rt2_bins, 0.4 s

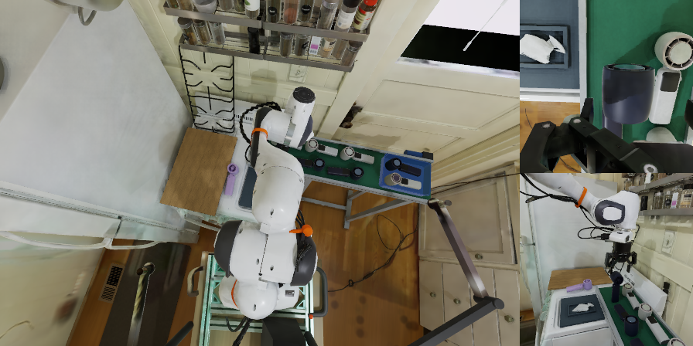R 577 -78 234, 1 8 -100, 99 -16 0, 86. Camera 132 -7 1152, 31 3 -95, 6 -100 -1

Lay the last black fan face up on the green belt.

0 128 130 127 72 138 127 2
